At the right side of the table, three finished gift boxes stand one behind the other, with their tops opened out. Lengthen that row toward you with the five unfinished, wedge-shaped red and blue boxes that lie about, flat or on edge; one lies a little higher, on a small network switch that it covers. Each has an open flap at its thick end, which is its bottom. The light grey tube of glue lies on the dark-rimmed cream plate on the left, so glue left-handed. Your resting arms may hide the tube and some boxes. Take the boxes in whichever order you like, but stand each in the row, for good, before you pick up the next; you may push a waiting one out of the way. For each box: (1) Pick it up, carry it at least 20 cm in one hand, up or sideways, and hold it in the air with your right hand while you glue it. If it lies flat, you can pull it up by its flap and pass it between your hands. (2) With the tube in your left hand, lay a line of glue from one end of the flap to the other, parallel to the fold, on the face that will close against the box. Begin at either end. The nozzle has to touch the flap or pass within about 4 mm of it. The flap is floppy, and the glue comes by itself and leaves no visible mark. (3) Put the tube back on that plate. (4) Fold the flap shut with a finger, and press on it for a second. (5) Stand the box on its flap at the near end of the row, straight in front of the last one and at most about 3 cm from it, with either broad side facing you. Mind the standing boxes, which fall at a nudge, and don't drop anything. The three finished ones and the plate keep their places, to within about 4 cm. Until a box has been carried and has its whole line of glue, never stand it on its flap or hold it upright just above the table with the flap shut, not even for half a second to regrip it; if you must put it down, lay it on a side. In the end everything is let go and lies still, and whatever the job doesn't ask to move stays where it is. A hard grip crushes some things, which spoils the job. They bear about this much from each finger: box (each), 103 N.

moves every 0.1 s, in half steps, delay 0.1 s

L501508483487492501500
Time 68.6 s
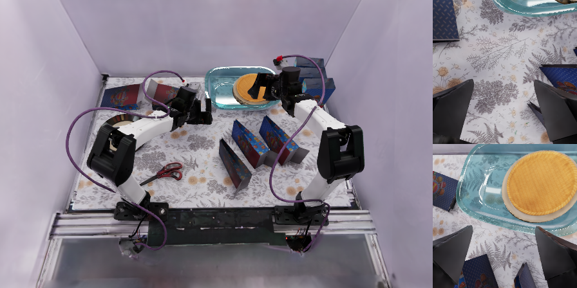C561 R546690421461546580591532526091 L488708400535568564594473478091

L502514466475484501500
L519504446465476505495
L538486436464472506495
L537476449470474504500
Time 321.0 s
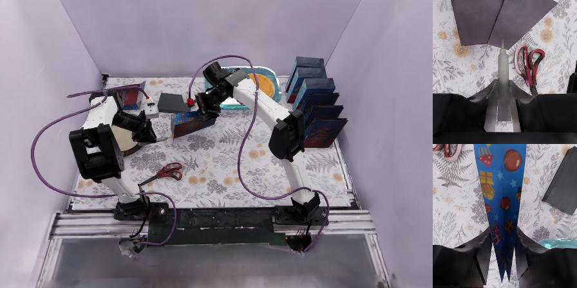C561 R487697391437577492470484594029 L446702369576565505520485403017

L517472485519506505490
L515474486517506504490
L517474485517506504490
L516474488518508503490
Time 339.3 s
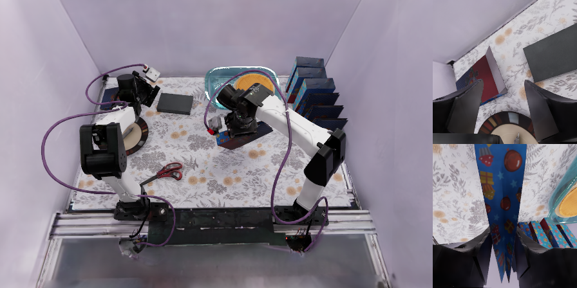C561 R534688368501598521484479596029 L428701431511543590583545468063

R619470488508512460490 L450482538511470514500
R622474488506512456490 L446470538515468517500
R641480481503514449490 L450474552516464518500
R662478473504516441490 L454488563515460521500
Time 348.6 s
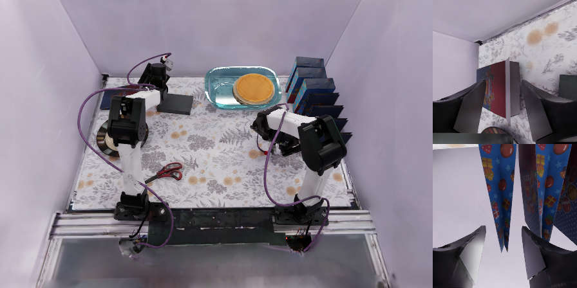C561 R593700367585552509494492600051 L422709452460541582573569501055

R418462515502488522508
R442470512501494521506
R455476514497496530507
R465482515492496536506
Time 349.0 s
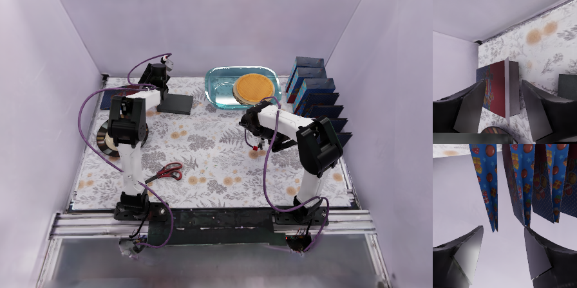C561 R583696371579559516490487599060 L423709452460541582572569501055

R465480524492494547509
R466476528493494554505
R471476530495494557500
R474480530499494555500
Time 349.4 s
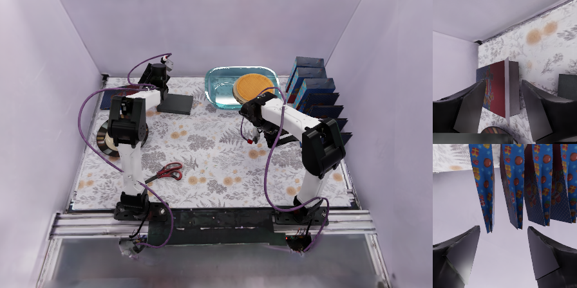C561 R579694374564576514493488599069 L423709452460541582572569501055

R475486525500494545500
R476488522503492538500
R477486524504492533500
R478484525507494534500
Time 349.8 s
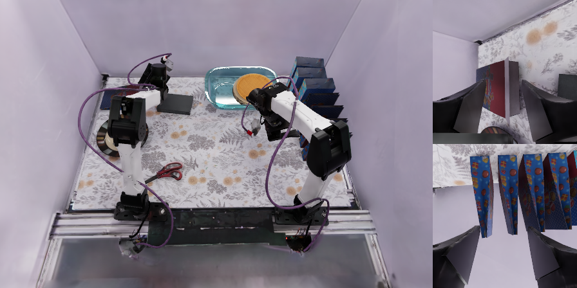C561 R577693377551585512495489599069 L423709452460541582572569501055

R482480525509494530500
R484478524511496529500
R486474523511496526500
R486476523511496521500
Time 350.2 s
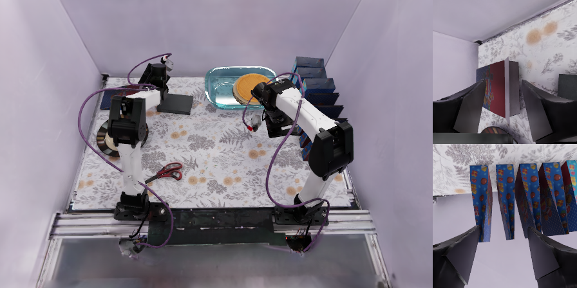C561 R577693379541590511496489599069 L423709452460541582572569501055

R487478520510496517500
R486480516510496513500
R487482513509496511500
R490480514511496510500
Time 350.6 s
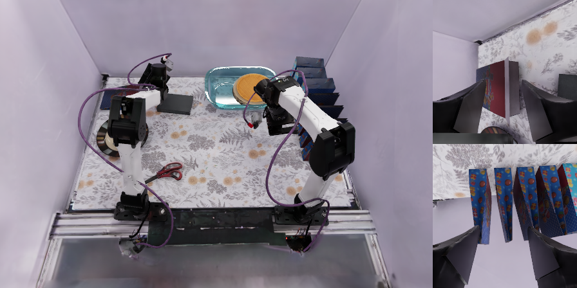C561 R576692380538592512497489599069 L423709452460541582572569501055

R490480514511496510500
R491482512510496508500
R494486509509498506500
R496494505
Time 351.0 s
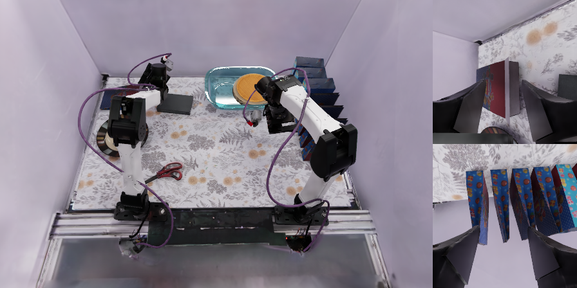C561 R575690381534592516496484599069 L423709452460541582573569501055

hold
R500504500
R502504499
R502504499
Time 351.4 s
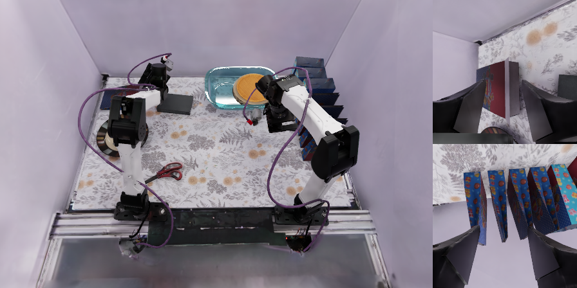C561 R575690381534593517496483598069 L423709452460541582573569501055

R502504499
R502504499
R502504499
R501504497
R501504497
R501504497
hold
R501504497
R501504497
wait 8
L489510509
L481520519503502501500
L471532525
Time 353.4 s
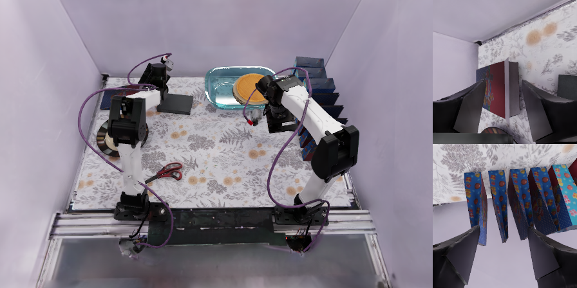C561 R575690381534593517496484599069 L423710452460541582573569501055

L465536524
L457530522
L459516521
L471502518
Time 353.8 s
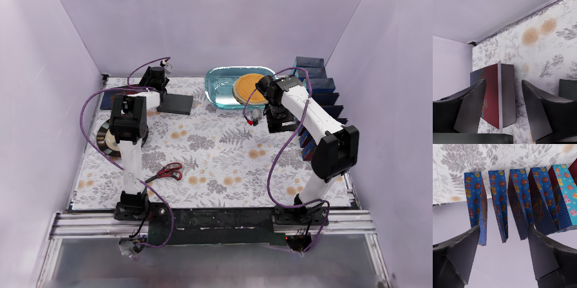C561 R575690381534593517496484599069 L419717455461542582573569499055

L476500515503498501500
L479502511
L474506511
L472512508
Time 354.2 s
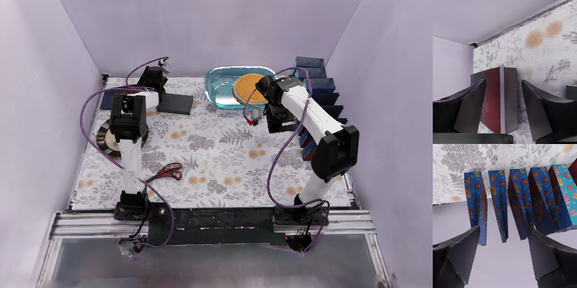C561 R575690381534593517496484599069 L418717457461541583573569500055

L469514507
L472512508
L476506507
L481500507
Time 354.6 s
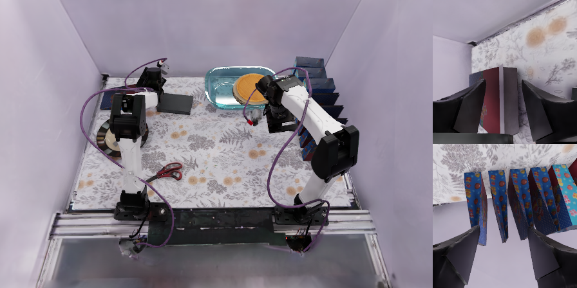C561 R575690381534593517496484599069 L416720457461542582573569500055

L484496505
L484496505
L483496503
L483496503
L485498502500498500460
